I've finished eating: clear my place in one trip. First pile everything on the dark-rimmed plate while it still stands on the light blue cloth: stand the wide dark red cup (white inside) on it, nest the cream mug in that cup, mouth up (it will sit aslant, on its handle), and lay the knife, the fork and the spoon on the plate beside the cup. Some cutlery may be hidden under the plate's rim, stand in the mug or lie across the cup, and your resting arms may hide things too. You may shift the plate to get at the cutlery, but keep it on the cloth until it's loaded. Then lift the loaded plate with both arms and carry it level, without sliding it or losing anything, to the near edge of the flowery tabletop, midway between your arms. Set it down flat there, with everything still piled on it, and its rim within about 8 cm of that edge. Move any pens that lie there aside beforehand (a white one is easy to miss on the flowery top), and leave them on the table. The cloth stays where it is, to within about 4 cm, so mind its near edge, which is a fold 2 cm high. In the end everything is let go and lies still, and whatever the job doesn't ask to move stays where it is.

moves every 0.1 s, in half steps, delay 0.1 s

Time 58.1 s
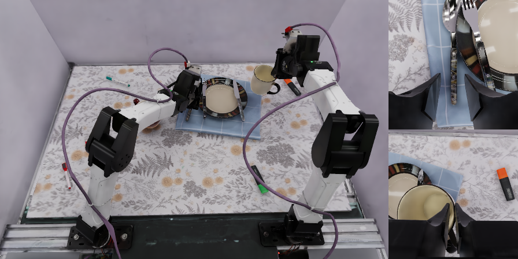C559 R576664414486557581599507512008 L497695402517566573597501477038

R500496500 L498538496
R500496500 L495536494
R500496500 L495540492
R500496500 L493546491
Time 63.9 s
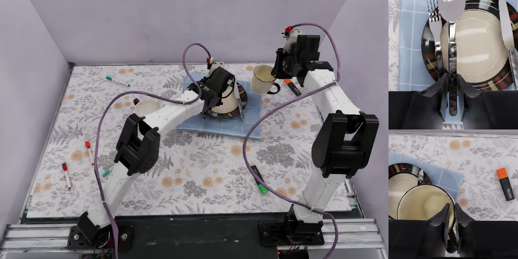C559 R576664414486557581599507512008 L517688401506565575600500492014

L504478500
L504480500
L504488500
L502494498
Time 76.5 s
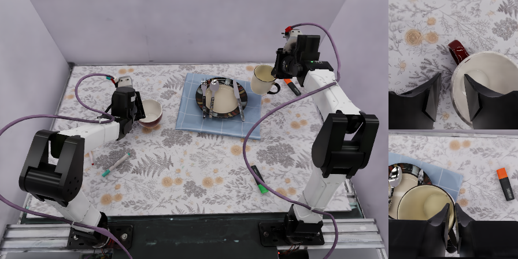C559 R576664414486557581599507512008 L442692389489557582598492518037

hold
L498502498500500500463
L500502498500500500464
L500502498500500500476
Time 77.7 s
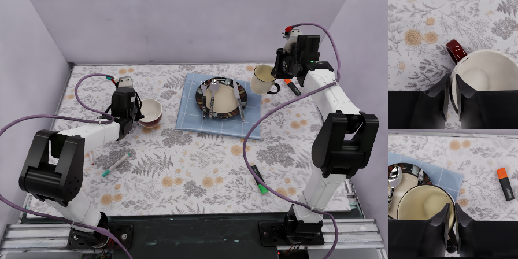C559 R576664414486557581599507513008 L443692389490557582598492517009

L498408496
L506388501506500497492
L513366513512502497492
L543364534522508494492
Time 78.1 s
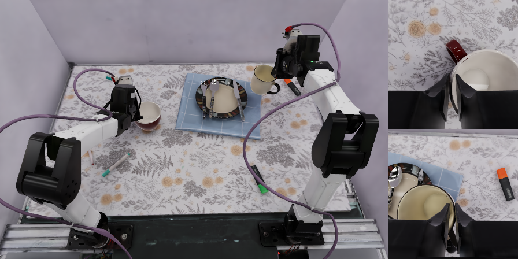C559 R576664414486557581599507513008 L442691385488565575598497518009

L573366552527512492492
L583380553529514491492
L599394554529518491492
L601410555525518492492
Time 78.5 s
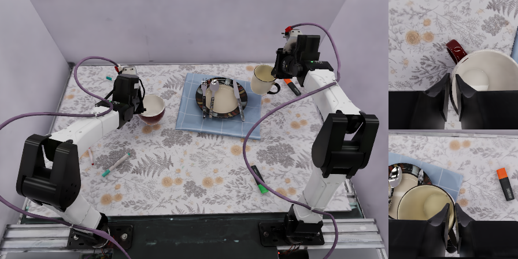C559 R576664414486557581599507513008 L448681388492563577599496513009

L603422557523518492492
L583426551521512492492
L585418551523512490492
L589410552525514490492
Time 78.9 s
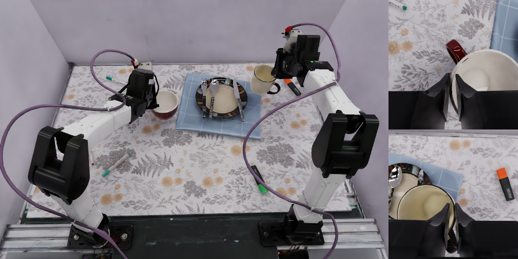C559 R576664414486557581599507513008 L460680392499563578600496505009

L602404559527516488492
L589408550527514488492
L591410548525516488492
L593412548525516488492
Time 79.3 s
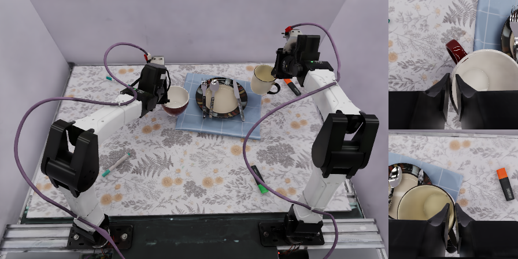C559 R576664414486557581599507513008 L470677397504561579600496498009

L607408555525518488492
L594410546525516488492
L598408542525518486492
L598408542523518486492
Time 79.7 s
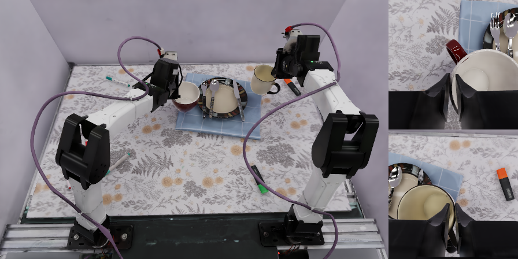C559 R576664414486557581599507513008 L481676401509560579600496492009

L609404549525520486492
L596408542525518486492
L599410535523520486492
L603412533521522486492
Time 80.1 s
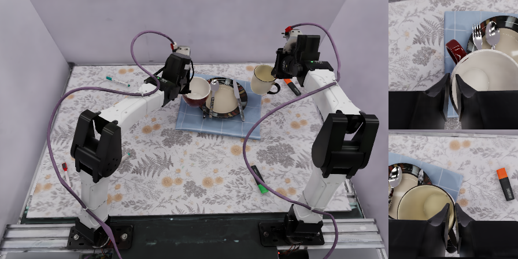C559 R576664414486557581599507513008 L491674406514558580599496486009

L614408544523524484492
L595412534523520484492
L597428526521520484492
L592436522521520486492
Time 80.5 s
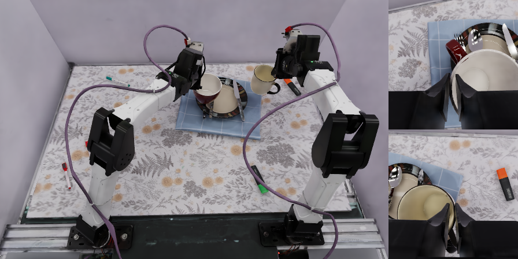C559 R576664414486557581599507513008 L502673411520557580598495479009

L595438530523520484492
L591438528523518484492
L582434523521518482492
L574424522523516482492
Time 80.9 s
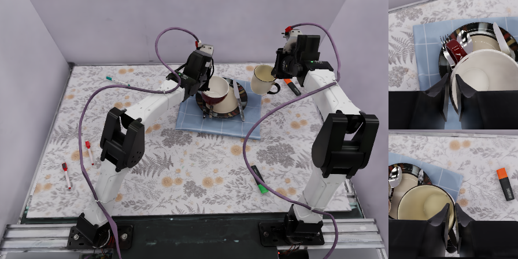C559 R576664414486557581599507513008 L510678413524558578596496473009

L562414519522512480492
L558412517524512480492
L558412515522512480492
L558412515523512482492
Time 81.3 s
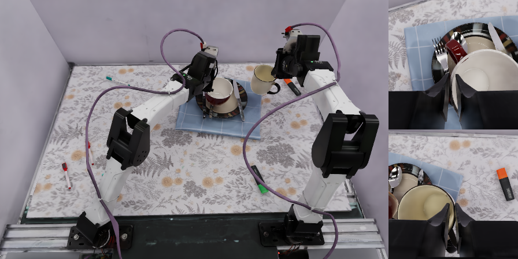C559 R576664414486557581599507513008 L514681414526558577595496470009

L562412517524512480492
L560414515523512482492
L557414513523512482492
L553410513522510480492
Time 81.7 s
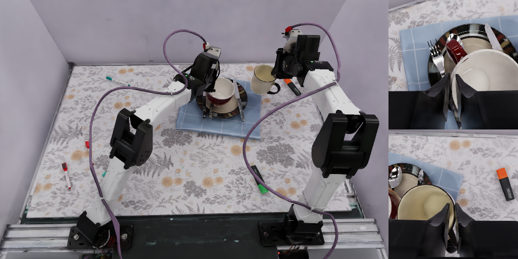C559 R576664414486557581599507513008 L516682415528557577595496468009

L547408510522508480492
L543404510522508480492
L543404510522508480492
L543404510522508480492
L543404510522508480492
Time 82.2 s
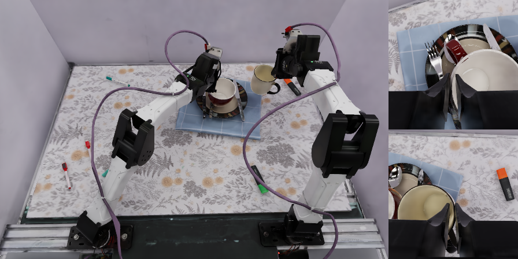C559 R576664414486557581599507513008 L518682416529557577595496468009

L539408511521508482492
L531422509519506484492
L519444508513502489492
L505468506507500493492
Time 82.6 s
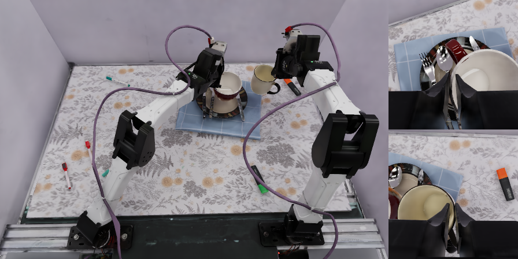C559 R576664414486557581599507513008 L523674416535550579593493464009

L494480505
L494484503
L494484503
L494486503
L494486503
L494486501
L496486500
L498486498
L498486498
L498488498
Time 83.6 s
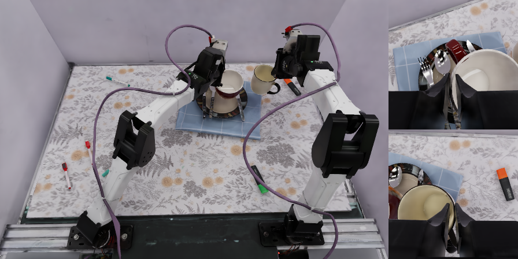C559 R576664414486557581599507513008 L524673417536548580593492463009

L498490498
hold
L500506500
L500514500
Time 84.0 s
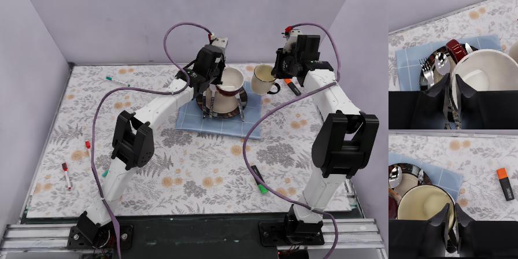C559 R576664414486557581599507513008 L524670417536547581593491463009

L500516500
L500514500
L500540500494500503492
L500564500490500505492
L500586500487500507492
L500602500483500508492
L500614500481502510492
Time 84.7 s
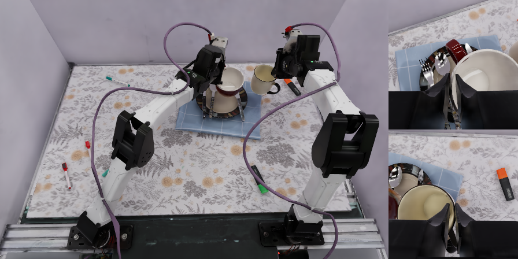C559 R576664414486557581599507513008 L524670417536546581593491463009

L500624500479502510492
L498624500479502510492
L498620498481500510492
L496608498483500508492
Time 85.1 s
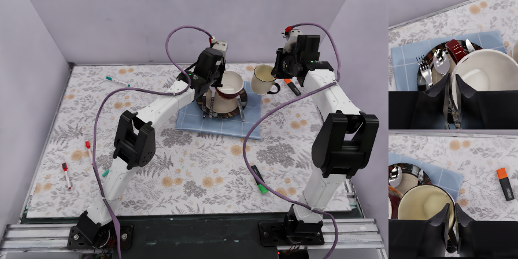C559 R576664414486557581599507513008 L524675417536549579592491463009

L496604498483500508492
L494606499483500508492
L496610498483500508492
L494612499483500510492
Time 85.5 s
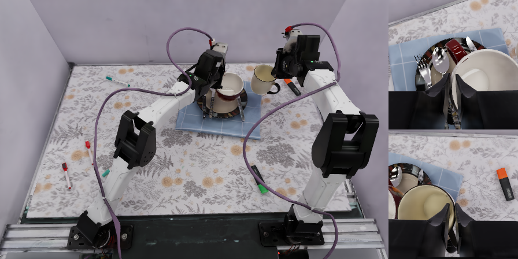C559 R576664414486557581599507513008 L524677417536550578592491463009

L494610499483500510492
L494606499483500510492
L494600499485500509492
L492594499485500507492
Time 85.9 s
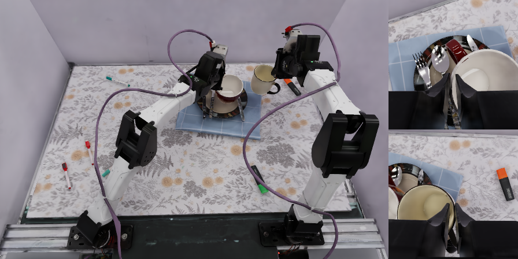C559 R576664414486557581599507513008 L525679417536551578592491463009

L492588499485500507492
L492588497485500507492
L492584497487500507492
L493566495489500507492
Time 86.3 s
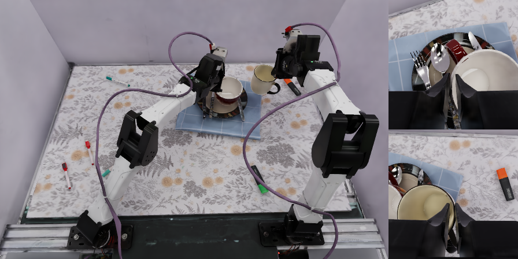C559 R576664414486557581599507513008 L524684417536554577593491463009

L495534494494500505492
hold
hold
L502502498
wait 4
L500502498498500500522
L500502498498500500522
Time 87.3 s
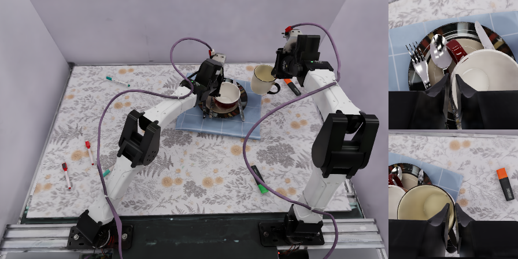C559 R576664414486557581599507513008 L523690417534557575593492464010

L500502498498500500520
L498506496
L496506496
L496506496
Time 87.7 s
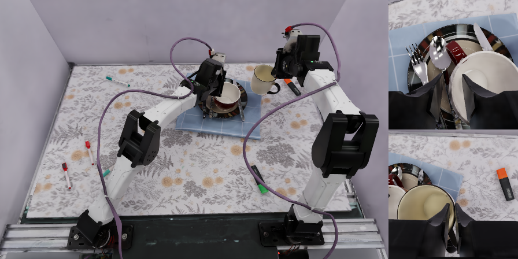C559 R576664414486557581599507513008 L524690417535556575593491464030

L498506496
L497506494
L497508494
L496490496500500502500
L496468496504500502500
L496442498508500499500
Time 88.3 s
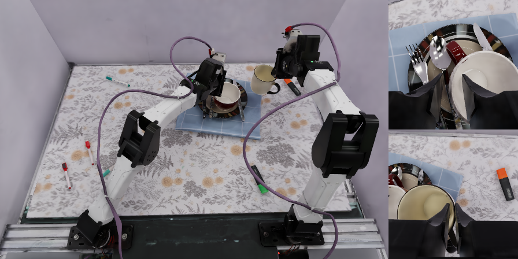C559 R576664414486557581599507513008 L524690417535556575593491464030

L498416500514498497500
L494396503513498493500
L492378503515498489500
L482382500506500479500
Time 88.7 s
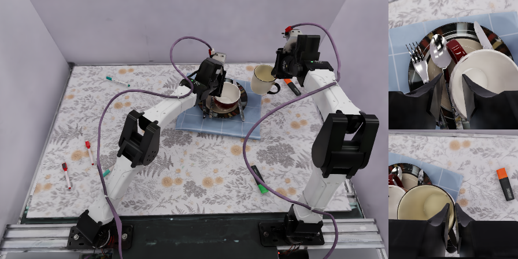C559 R576664414486557581599507513008 L523689416535557575593491464030

L473394494496500472500
R482488502498500496493 L461420489483500465500
R464478501495500494493 L449454486471500462500
R446466501495502490493 L448486480462500461500
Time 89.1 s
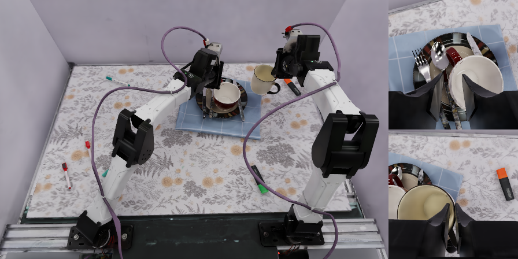C559 R577663414486557581599507512008 L521678417541554573591480464030

R426468502493500489493 L453504472458504461500
R413490498487500489493 L463510465456506460500
R415512495481504490493 L469506463458508457500
R423538497477506488493 L469498465460506455505
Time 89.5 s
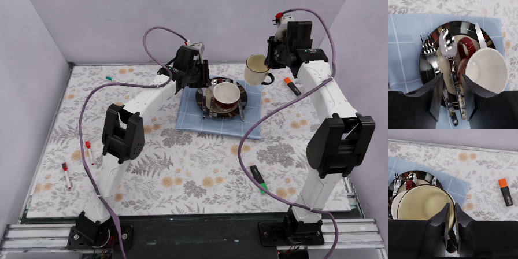C559 R565651416486555583599502516008 L513684416549561562586458472030

R429552496475510484493 L469492465462506455505
R433556494477510484493 L469488469464506455505
R435552494479510484493 L471486472466506455500
R441548493481510486493 L474488474468506453500
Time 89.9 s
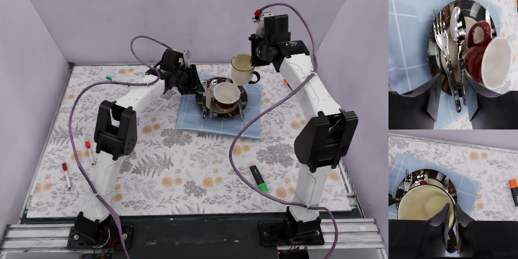C559 R552652416489560579599497516008 L506690412560564548577439484035

R448546497483510485493 L473498472466508453500
R458548498485510487493 L475510472468508457500
R465552495485510487493 L480516476471508462500
R473552494485510487493 L486526477475508470500
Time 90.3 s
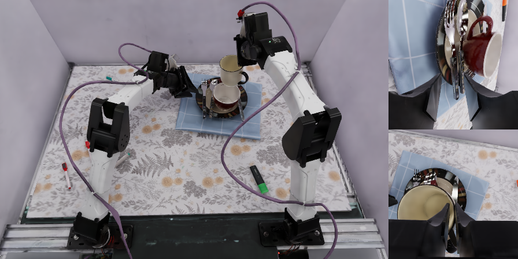C559 R543653416491563577598494516008 L500691410572558538564423495035

R488546495487508489493 L492534477478508476500
R496540496489508491493 L494542474478508480500
R504536496491508493493 L492542477480506484500
R504534498491508493493 L492536481485504487500
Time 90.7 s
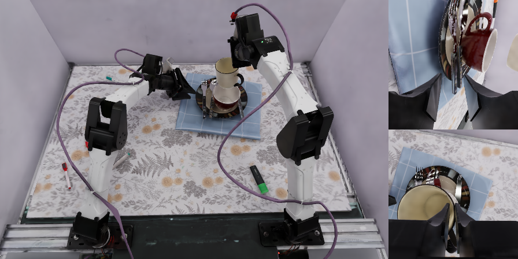C559 R540655416493565576598492516008 L499692409579552533555416501035

R502532498491506493493 L490532483487504487500
R502532498492506495493 L491532485487504487500
R500530498493506495493 L489534485485504487500
R498526496494504497493 L488536483485504489500
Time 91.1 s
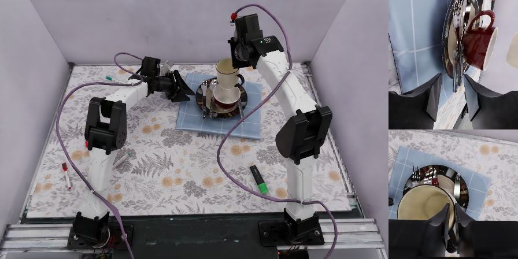C559 R541656416496566575599491514008 L498694409581550530551414505035

R498516496 L490532483487504493500
R498508496 L493526485492504495500
L497522484493504495500
L497522484494502497500
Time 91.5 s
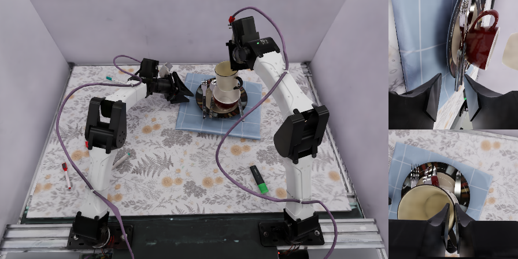C559 R540659415497567574599490513008 L497695408583549528549413507035

L495522486494502497500
L495522486494502497500
L495516488494502497500
L497510494
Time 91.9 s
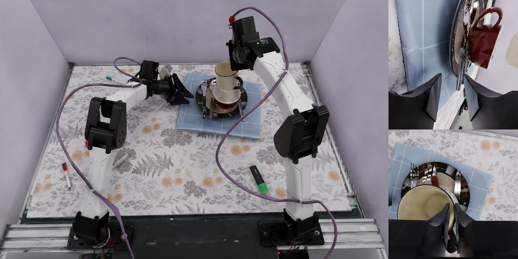C559 R540659415498567574599490512008 L497697407583548527548413508035

L498506496
L500504498
hold
hold
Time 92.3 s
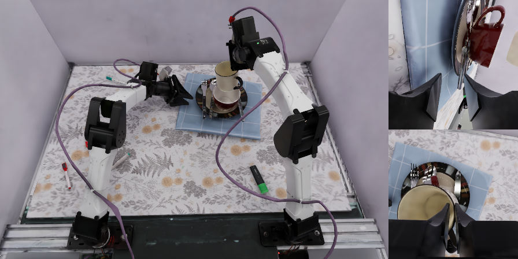C559 R540659415498567574599490512008 L497698406584548526547412509035

hold
R502522496494500501493
R501542494490500501493
R501542494490500501493
R502542496492500503493
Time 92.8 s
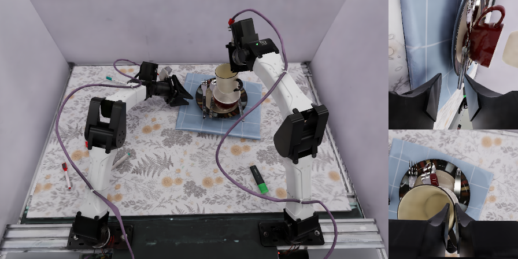C559 R540662414498570572599489513008 L497698406584548526547412509035

R498532502494500505493
R498532504
R497522508
R499522508498500504493
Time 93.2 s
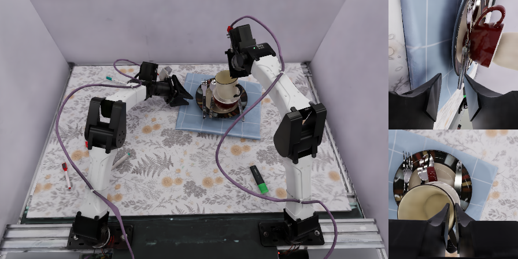C559 R541668413499573568599489513008 L497698406584548526547412509035

R499514508
R497510510
R497516510501500506493
R497522510498500504493
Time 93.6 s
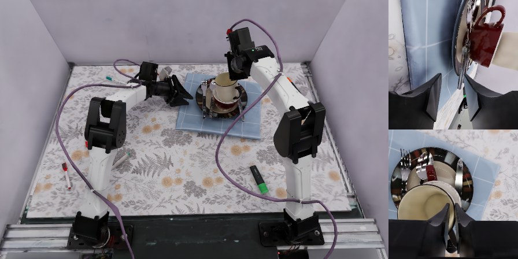C559 R541671413499574567599489513008 L497698406584548526547412509035

R499518508
R499514510
R499508508
R499506508
